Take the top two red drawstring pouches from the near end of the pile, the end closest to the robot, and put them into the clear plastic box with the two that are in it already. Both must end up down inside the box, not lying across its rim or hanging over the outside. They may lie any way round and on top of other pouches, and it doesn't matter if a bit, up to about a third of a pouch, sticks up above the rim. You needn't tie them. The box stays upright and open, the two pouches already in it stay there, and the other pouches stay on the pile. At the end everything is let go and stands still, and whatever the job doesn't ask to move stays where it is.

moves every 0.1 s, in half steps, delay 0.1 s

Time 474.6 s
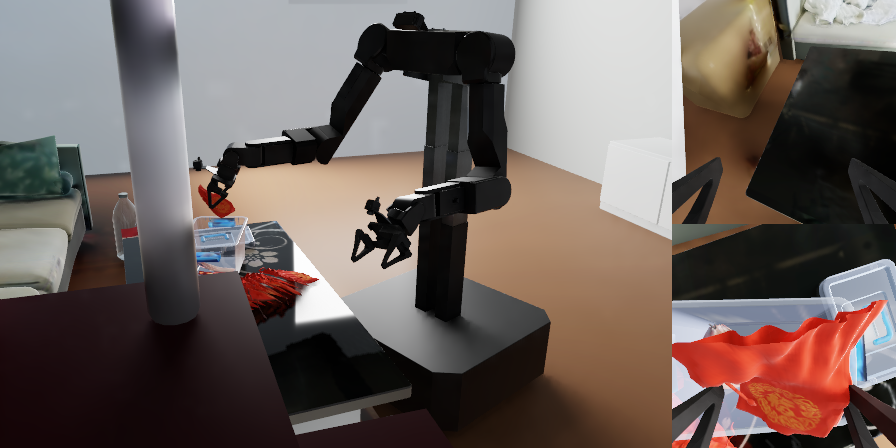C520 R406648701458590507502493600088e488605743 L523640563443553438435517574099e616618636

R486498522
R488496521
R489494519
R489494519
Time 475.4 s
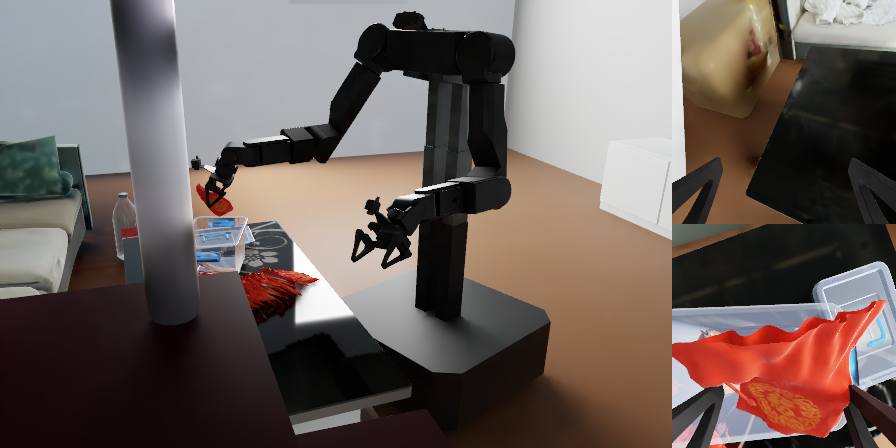C520 R404648704458590508503493600088e487604744 L523640563443553438435517574099e615618636

hold
R503522503
R506544505500498500500
R510568506
R516584503
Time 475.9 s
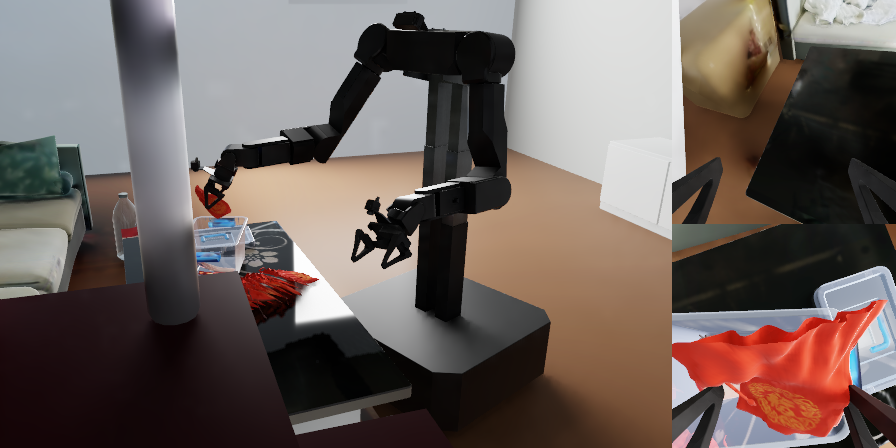C520 R402650705455589507502494600088e487604744 L523640563443553438435517574099e616618636

R522592495501500493500
R526594485499498492500
R520588483499498492500
R514582486500500494500
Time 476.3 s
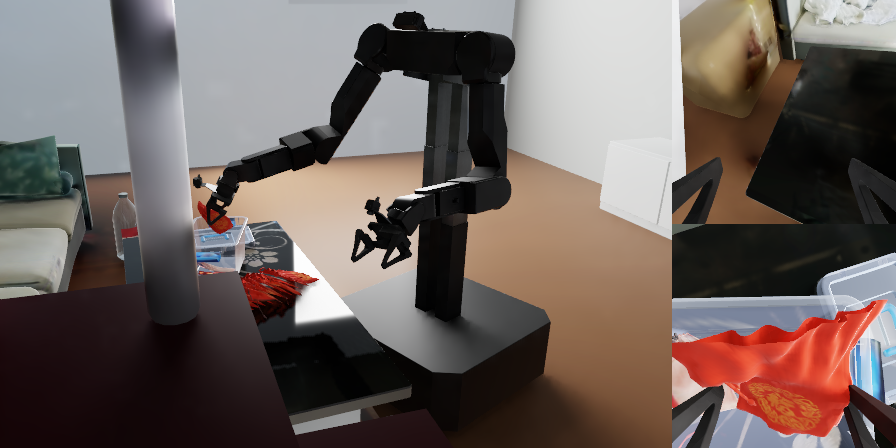C520 R403665707455589507502493600088e488604741 L523640563443553438435517574099e616618636

R516582487500502494500
R523586488499500492500
R524562487499500492500
R525554489501500493500
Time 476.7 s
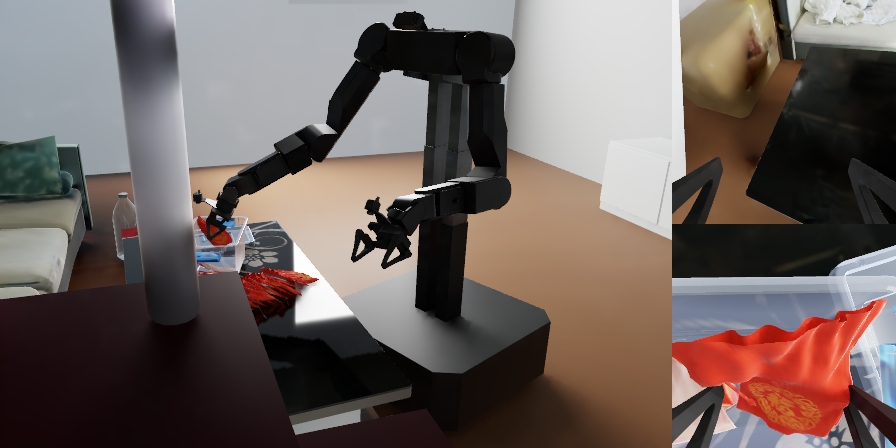C520 R402678707455589507502493600088e484602736 L523640563443553438435517574099e616618636

R517552483
R520554483499500492500
R523542483499500492500
R526536488499500492500
